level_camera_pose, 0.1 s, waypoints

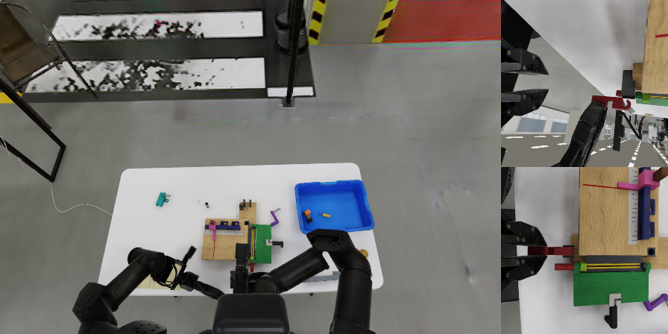R -55 1262 213, 1 97 26, 100 0 -3, 14. L -148 1280 143, 87 34 -35, 37 -93 2, 22. Camera 1339, -2 87 49, 100 2 0
R486815303501597526600500497014 L463820286587534465537407502022

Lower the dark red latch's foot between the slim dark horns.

R487816304501596526600500497000
